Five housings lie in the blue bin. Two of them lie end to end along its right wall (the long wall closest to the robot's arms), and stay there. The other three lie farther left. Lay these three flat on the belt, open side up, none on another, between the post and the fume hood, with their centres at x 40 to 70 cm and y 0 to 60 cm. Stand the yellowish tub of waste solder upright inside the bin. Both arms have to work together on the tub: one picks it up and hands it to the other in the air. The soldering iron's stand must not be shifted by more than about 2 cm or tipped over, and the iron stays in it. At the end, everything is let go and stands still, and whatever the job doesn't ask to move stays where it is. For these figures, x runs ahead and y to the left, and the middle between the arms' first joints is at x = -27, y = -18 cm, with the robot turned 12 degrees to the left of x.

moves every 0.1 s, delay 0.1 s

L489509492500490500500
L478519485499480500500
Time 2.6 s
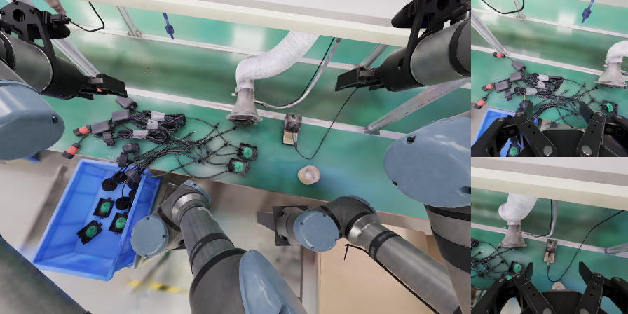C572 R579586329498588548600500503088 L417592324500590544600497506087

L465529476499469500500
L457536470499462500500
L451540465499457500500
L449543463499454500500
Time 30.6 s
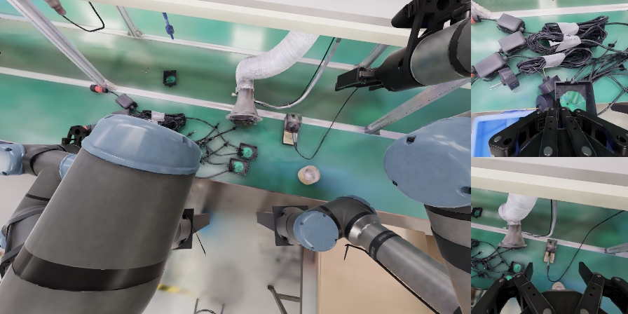C572 R579586329498588548600500503088 L378665311509592538597500477003

L556503606
L557504607
L557505607501498500497
L557505607
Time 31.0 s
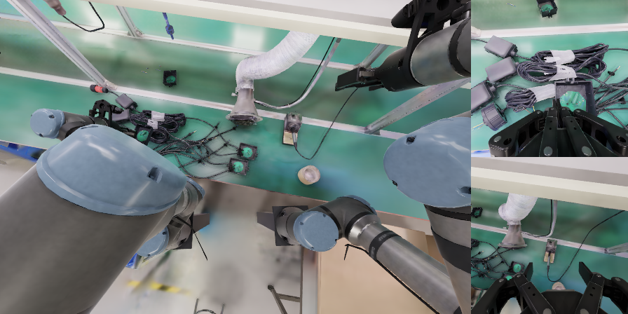C572 R579586329498588548600500503088 L389666333508592538598500479003

L557505607
L557505607501498500497
L557506607
L556506607
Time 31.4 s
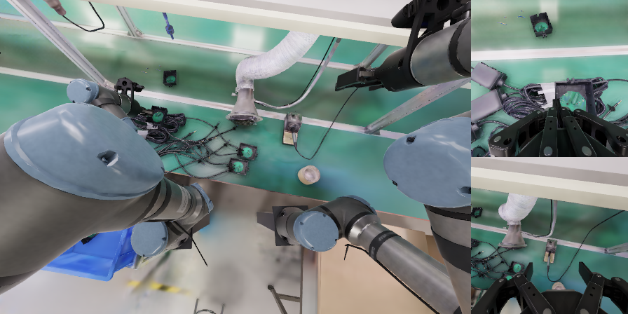C572 R579586329498588548600500503088 L401666358508592539598500480003

L554509607
L552512607
L546517605500499500497
L542521604
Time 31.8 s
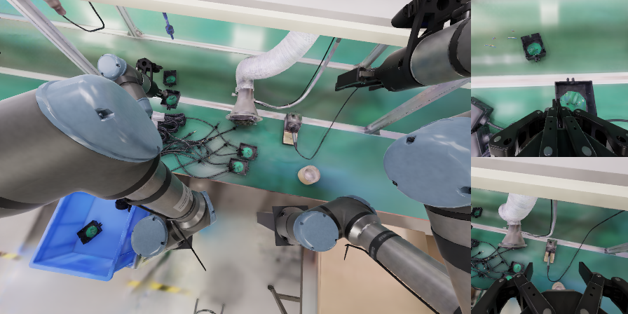C572 R579586329498588548600500503088 L415668387507592539598500481003

L535526600499499500497
L531529596498499500497
L526533589
L523536583497499500497
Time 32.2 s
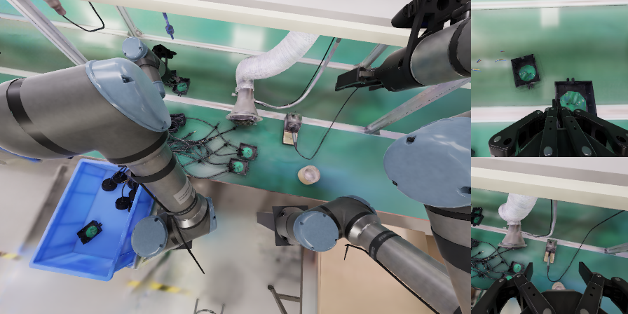C572 R579586329498588548600500503088 L423674411507592539598500482003

L518540566
L514542551
L509536533
L506530519
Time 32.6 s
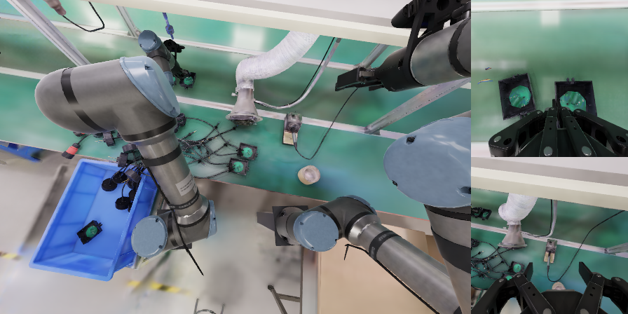C572 R579586329498588548600500503088 L427682428507593537598500483003

L504521510
L503515505
L502510503500501500523
L502506502500501500523
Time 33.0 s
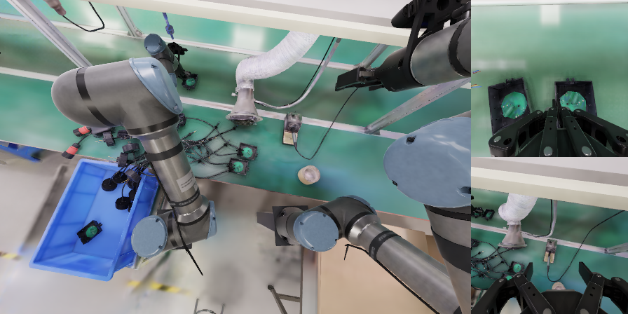C572 R579586329498588548600500503088 L428688431507593537599500483003

L502504501500501500523
L502503501500500500523
L502502501500500500513
L501502500
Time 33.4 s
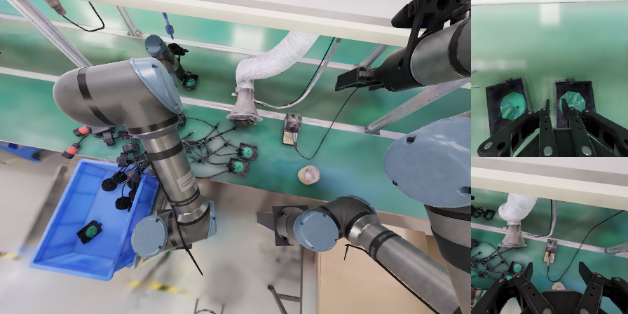C572 R579586329498588548600500503088 L428689432507593537598500482026

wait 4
L499485495
L498469491
L495460473
L491454457501500500500
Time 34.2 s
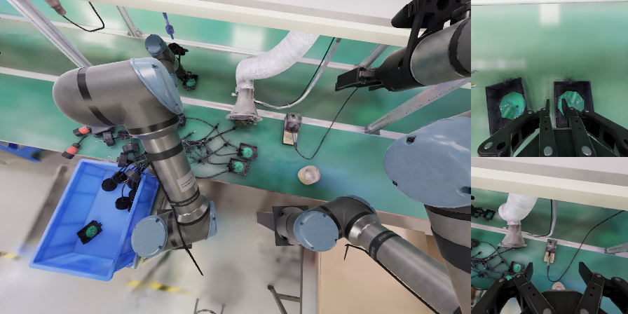C572 R579586329498588548600500503088 L429687431507593537598500482026

L486457439502500500500
L483461425
L477465415503496500500
L473468408503493500500
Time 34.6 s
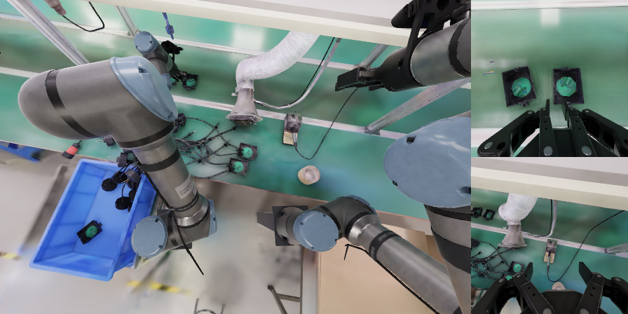C572 R579586329498588548600500503088 L426677418507593537598500483026

L465473403503485500507
L459477399502478500507
L453483399502469500514
L448488400501463500514
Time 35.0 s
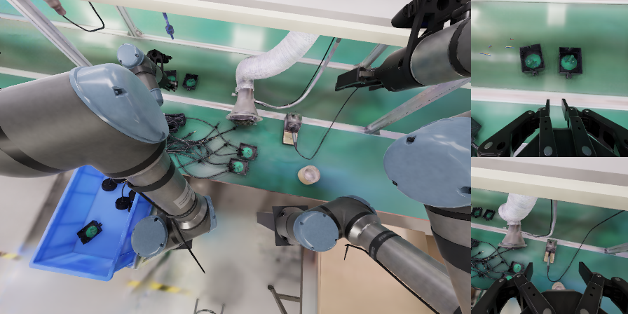C572 R579586329498588548600500503088 L418670396503592540600500493028

L444491402501458500516
L442493404501455500514
L441494405501454500515
L441494406501453500513
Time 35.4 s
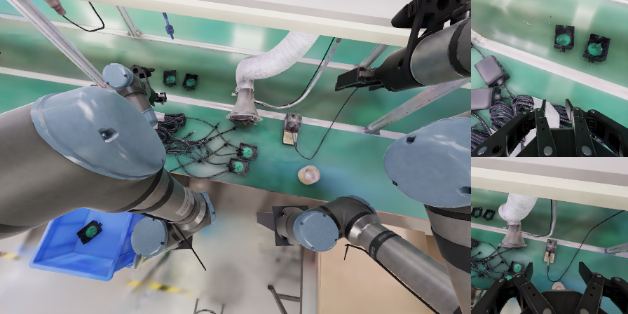C572 R579586329498588548600500503088 L405668372489591539597500526042

L441494405500453500515
L442495405500453500513
L442495405500453500516
L442495405500453500514
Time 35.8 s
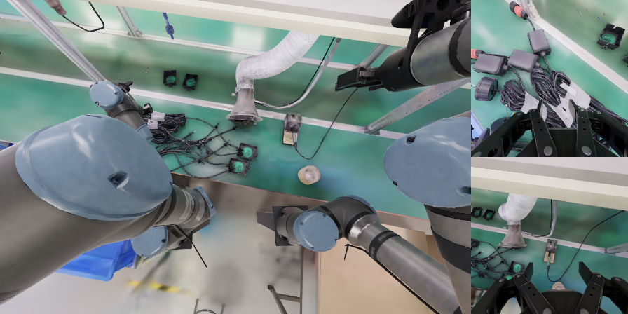C572 R579586329498588548600500503088 L391666350475591532580500561055

L442495405500453500515
L442495404500453500513
L442497403500453500514
L442498401500453500512
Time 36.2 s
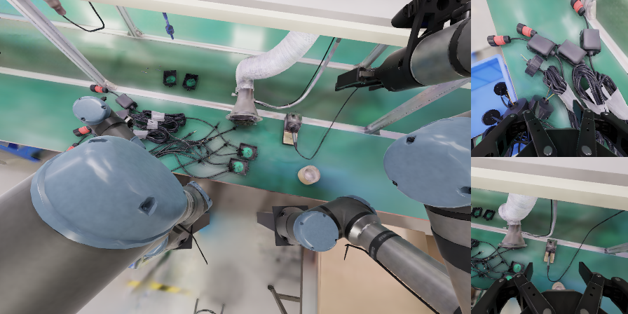C572 R579586329498588548600500503088 L377665327465591520550500586069

L442501399500454500512
L442504398500454500510
L443508396500456499509
L444511395500457499508
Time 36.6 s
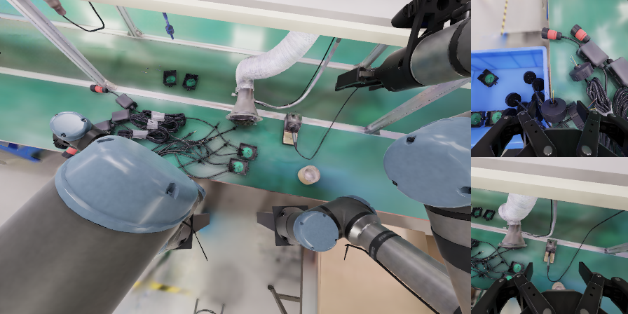C572 R579586329498588548600500503088 L363665304460591506514500599080

L445515395500459499506
L446518395500460499505
L447521395501462499500
L448524395501463499500
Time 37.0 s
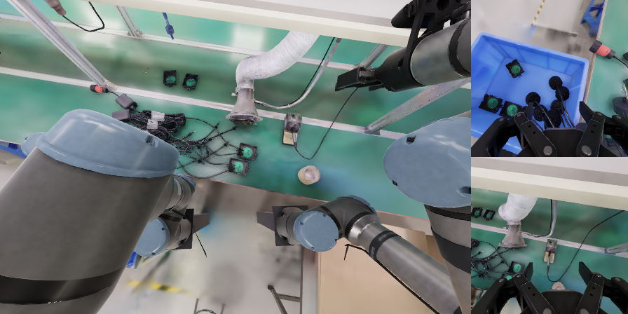C572 R579586329498588548600500503088 L351668282461592493483500599087

L449527395501464499500
L450529396501465498500
L451539401501468498500
L452548407501470499500
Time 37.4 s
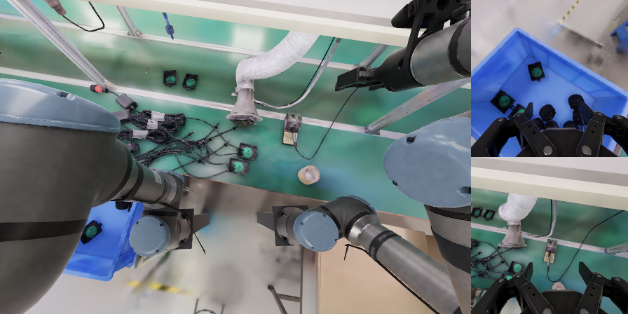C572 R579586329498588548600500503088 L337675254466592481451500587087

L459565423501477499500
L465579438500482500500
L474583456500489500500
L481583469500493500500
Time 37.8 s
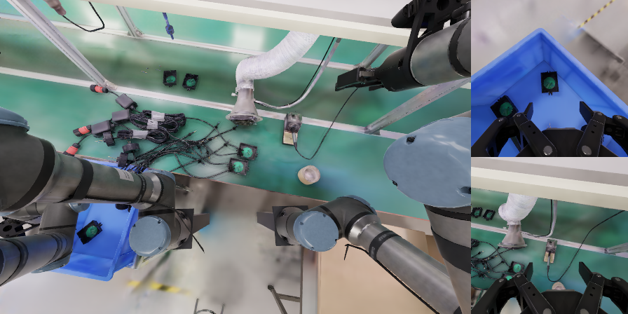C572 R579586329498588548600500503088 L326689235472593475434500575087

L487570480500497500500
L491557487
L494538492
L496523496
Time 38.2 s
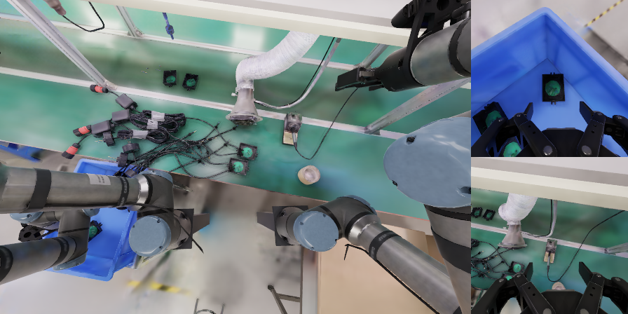C572 R579586329498588548600500503088 L323707229473593474431500572087

L498512497
L499506499
L499502499
hold
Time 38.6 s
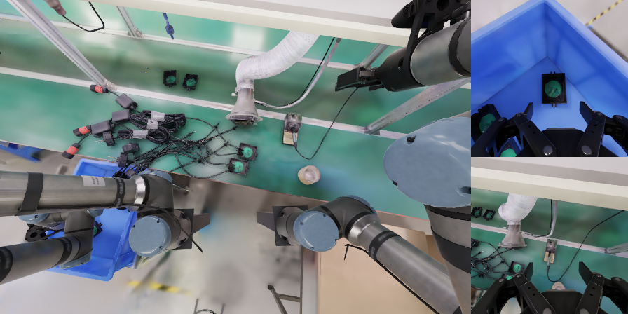C572 R579586329498588548600500503088 L322711229473593474431500573087

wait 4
L498515498
L496530496
L494544494
L493553492
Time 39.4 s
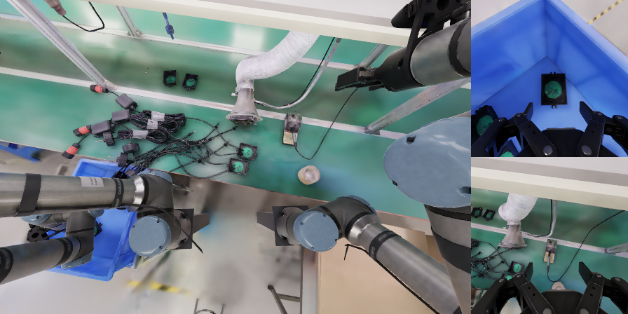C572 R579586329498588548600500503088 L322713228473593474431500573087

L493553493
L494551493
L495541495
L497532496
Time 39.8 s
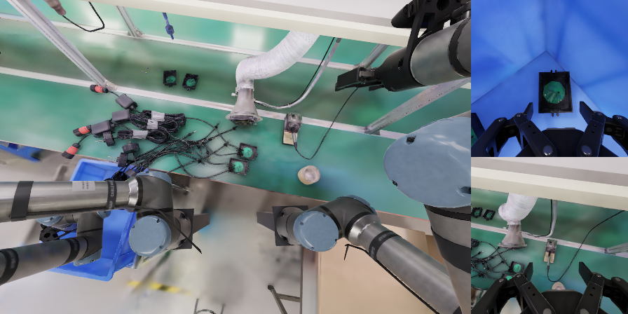C572 R579586329498588548600500503088 L320725226473593474431500573087

L498522497
L499515498
L500509499500499500460
L500504500500499500460
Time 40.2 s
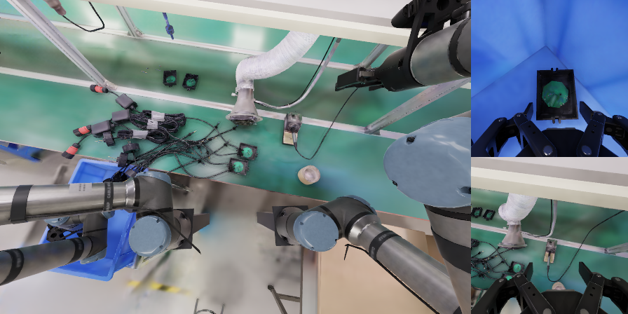C572 R579586329498588548600500503088 L319732225473593474431500573087

L500501500500499500460
hold
L501494501500500500460
L502489502500500500460
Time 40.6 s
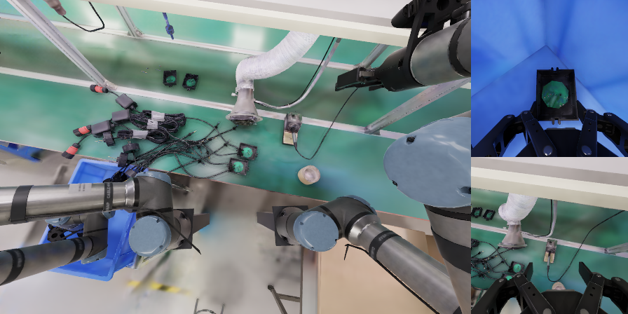C572 R579586329498588548600500503088 L319733225473593474431500572073

L505472505500500500460
L507455507500500500460
L509446509
L510441509
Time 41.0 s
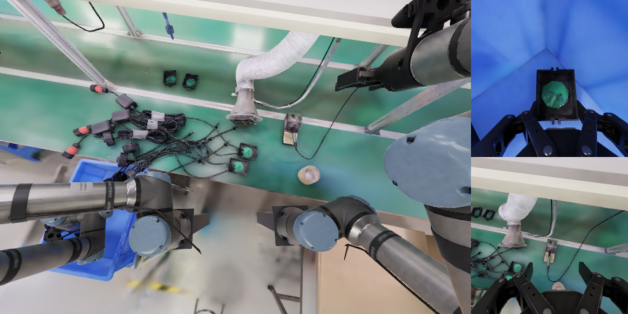C572 R579586329498588548600500503088 L319727226473593474431500572073

L509448508
L508456507
L506470505
L504481503
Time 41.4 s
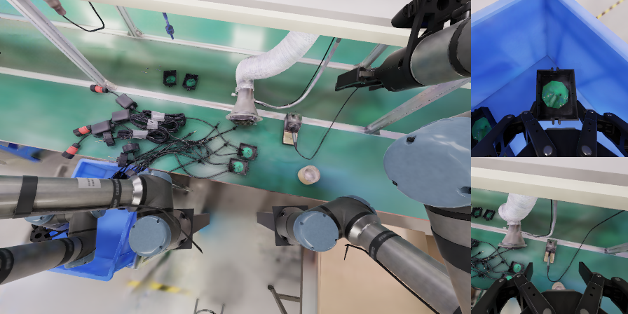C572 R579586329498588548600500503088 L321715227473593474431500572073

L503490502
L502495502
L502497501
L501498501
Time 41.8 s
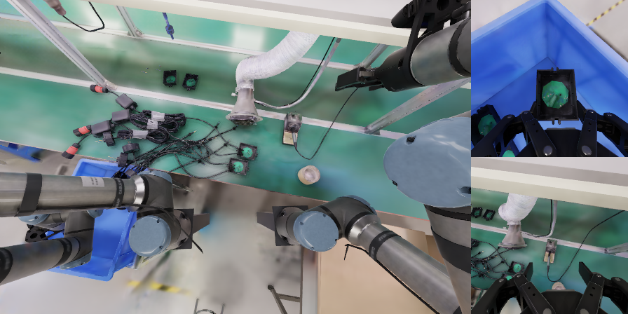C572 R579586329498588548600500503088 L322711228473593474431500572073

L501499501
hold
hold
hold
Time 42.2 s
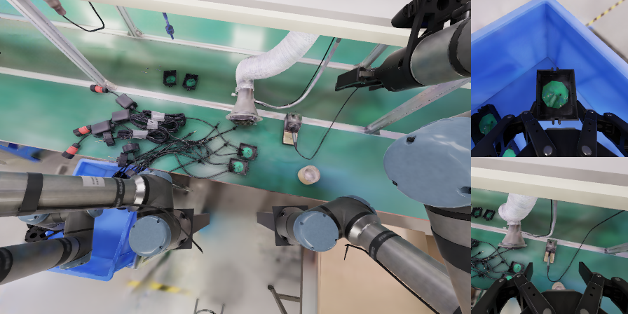C572 R579586329498588548600500503088 L322711228473593474431500572073

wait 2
L502485502
L504469504
L508445508
L512425511
L521413522500504500490
L529407532500508500490
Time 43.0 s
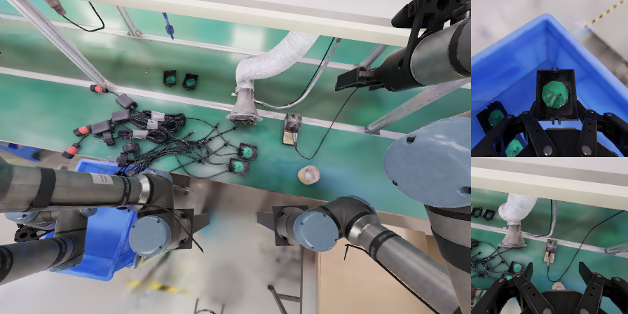C572 R579586329498588548600500503088 L323700230473593474431500572073

L542418549500515500490
L552431563499521500490
L560448575499526500490
L566461583499530500490
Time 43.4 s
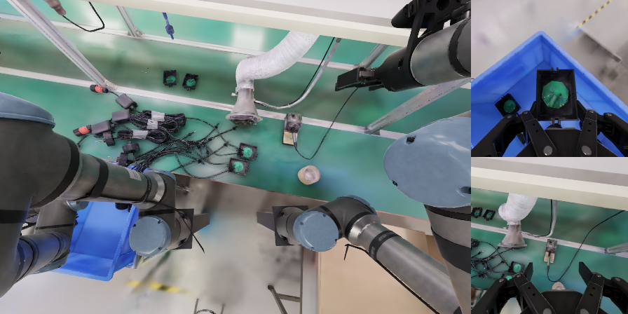C572 R579586329498588548600500503088 L330681238471593476436500577073

L569470587500532501490
L571475589500533501490
L572478590500534501490
L573480590500534501490
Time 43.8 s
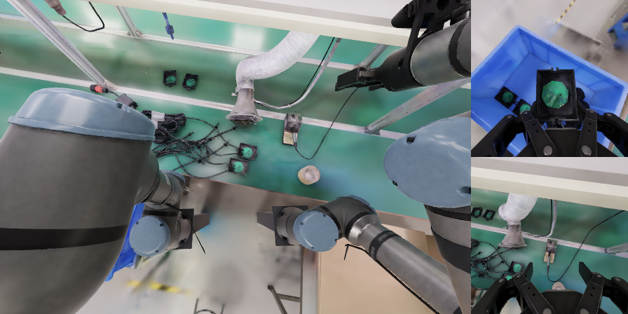C572 R579586329498588548600500503088 L347671261465592485461500592073

L574483590500535500490
L575486590500535500490
L577489589500535500490
L578491588500535501490
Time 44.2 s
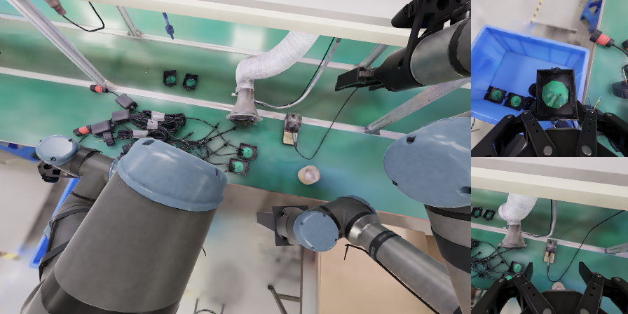C572 R579586329498588548600500503088 L365667283462592496489500599073

R498509494502509500500 L578493588500535501490
R496519488504518500500 L579495588500536501490
R494527484505526499500 L580499587500536501490
R494532481506530499500 L581500587500536501490
